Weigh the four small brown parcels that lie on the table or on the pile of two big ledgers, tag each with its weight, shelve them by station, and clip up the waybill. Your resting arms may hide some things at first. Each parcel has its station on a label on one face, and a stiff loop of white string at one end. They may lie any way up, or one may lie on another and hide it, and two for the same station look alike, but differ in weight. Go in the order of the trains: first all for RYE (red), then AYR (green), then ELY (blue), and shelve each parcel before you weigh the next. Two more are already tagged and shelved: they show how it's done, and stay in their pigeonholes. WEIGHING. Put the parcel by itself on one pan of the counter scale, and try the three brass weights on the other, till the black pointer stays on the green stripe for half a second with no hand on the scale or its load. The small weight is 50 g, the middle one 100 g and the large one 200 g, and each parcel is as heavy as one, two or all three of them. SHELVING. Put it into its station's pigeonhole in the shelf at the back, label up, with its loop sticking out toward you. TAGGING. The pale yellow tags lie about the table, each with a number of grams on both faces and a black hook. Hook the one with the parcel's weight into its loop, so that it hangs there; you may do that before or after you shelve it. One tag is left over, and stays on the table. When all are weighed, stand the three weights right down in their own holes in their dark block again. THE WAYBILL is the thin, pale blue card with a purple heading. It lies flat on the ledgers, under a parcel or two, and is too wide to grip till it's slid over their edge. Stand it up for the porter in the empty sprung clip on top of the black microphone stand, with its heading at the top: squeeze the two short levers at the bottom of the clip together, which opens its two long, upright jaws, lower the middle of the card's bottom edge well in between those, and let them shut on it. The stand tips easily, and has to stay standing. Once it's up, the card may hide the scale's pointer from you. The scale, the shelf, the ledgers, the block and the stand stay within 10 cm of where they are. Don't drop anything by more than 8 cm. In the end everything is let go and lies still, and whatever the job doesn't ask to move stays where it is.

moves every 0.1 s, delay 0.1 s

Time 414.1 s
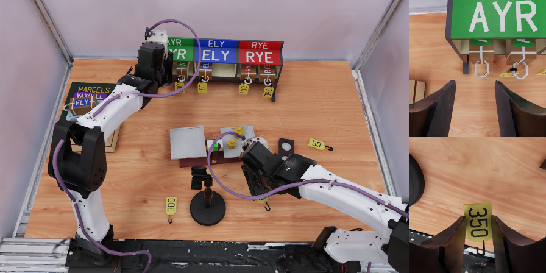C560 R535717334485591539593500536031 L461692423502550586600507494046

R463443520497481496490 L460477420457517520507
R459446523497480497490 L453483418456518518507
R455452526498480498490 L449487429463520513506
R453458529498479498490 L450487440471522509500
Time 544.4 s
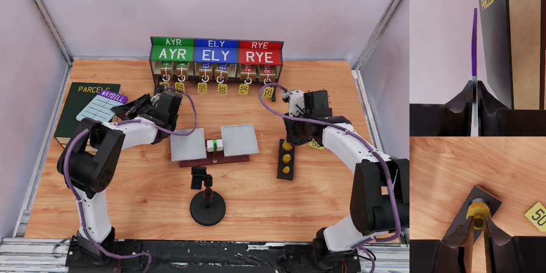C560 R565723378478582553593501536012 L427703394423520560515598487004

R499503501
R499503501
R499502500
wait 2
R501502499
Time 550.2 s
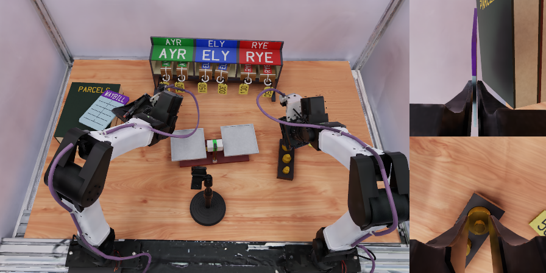C560 R565729379478581555593501536025 L431697389431528567531595492004

R490461479504493509500 L532461473519518458497
R480442473513488517500 L533464474518520457497
R465429463522481525540 L535467475517522458497
R453430451526475530540 L536467475517524458497
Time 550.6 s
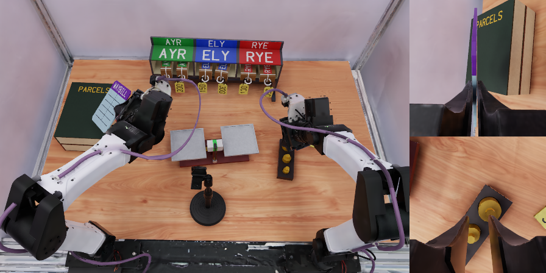C560 R561720374469576557591506541031 L438681380456533583566575505004

R446439446526470531536 L538465475516526459497
R441444445526467531509 L540464476516528459497
R439444446526465531506 L542462475516531460497
R437443446527463530500 L545461474516534460497
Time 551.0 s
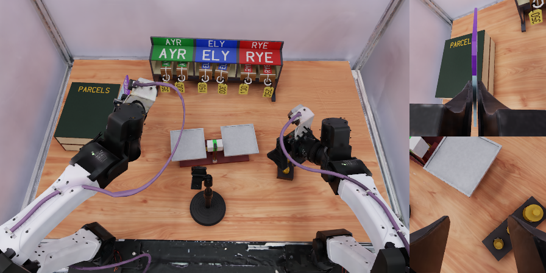C560 R548704359437546562575515565072 L444670371487527595590544499004

R436442445528462529500 L547456472516537461497
R437441444528462527500 L548450471516539461497
R438445444526462525500 L548446468516542463497
R439447446524464523500 L547444464517545465497
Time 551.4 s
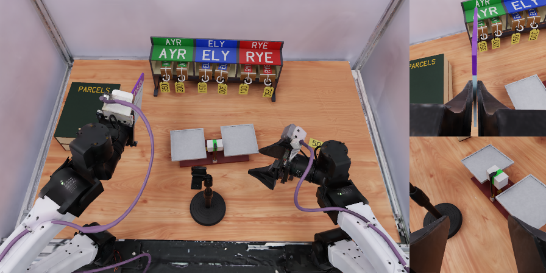C560 R528692342409512541542512590072 L453660361523512597596511476004

R445458455519469519500 L546442458518548469497
R450469465514474515500 L546440453518551472497
R462483480507483509500 L545440448519553478497
R471489489503490505500 L543440442520555483497
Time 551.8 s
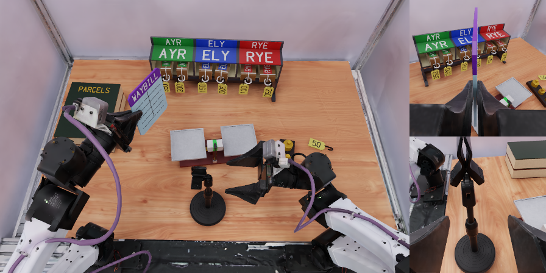C560 R510685328400494507507504600072 L461647353555487583582487444004

R484485496504496504500 L541445439519555490497
R492482502505500504500 L539451437517555495497
R497481507504502504500 L538462440514553503497
R498483508504503503500 L535469441513551508497
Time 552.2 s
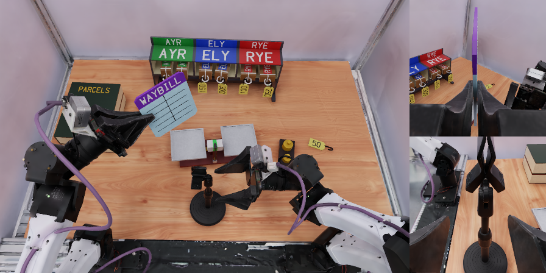C560 R505686324400493499498504600072 L471635341582469548546486412004

R498484508503503503500 L528477447513543511497
R498484508503503503500 L523487451514537512497
R498487506503502502500 L515501464511526510497
R499492504 L508510477508516507497
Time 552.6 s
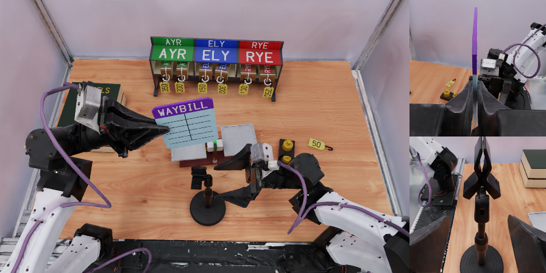C560 R504683325400491500500502600072 L480631331596474511509492401004

R500497502 L502508488506508504497
L501505493504505502497
L501503495503504501497
R501502500 L501502496502503501497
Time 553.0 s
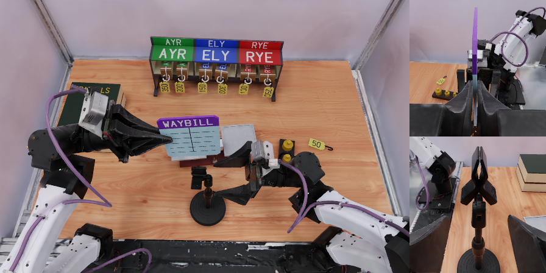C560 R504681326401490500500501600072 L481632327597478502501497400004

R501502500 L501502498502502501497
R501502500 L501503499
L501502499
L501502500
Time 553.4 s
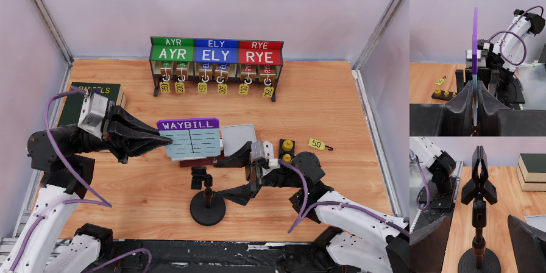C560 R504682326400490501500502600072 L481632327598478500500498400004

hold
hold
hold
hold
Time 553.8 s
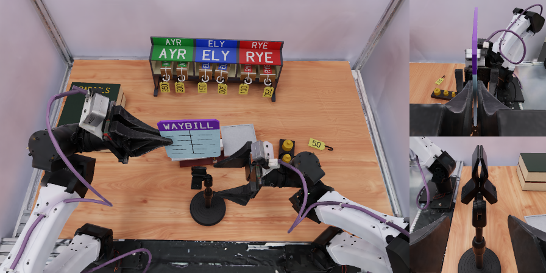C560 R504682326400490501500501600072 L481633327598479499499498400004

hold
R490502502500501501500 L501506500
R479503504501502502500 L501513499502499501497
R469504505501501501500 L501518499
R464501504 L500519498502498501497
R470493504502501502500 L500517497
